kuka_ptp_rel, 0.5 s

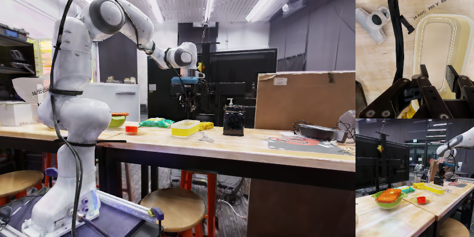R joints 8 1 -26 -110 3 115 -24, 557 -171 151, 6 2 -100, -7 100 2, 32. Camera -391 -571 232, 89 44 -13, 44 -90 1

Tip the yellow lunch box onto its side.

PTP_REL {A1 -1.86, A2 2.59, A3 -0.71, A4 2.83, A5 2.55, A6 -2.68, A7 -1.94}
GRIP(31.8)
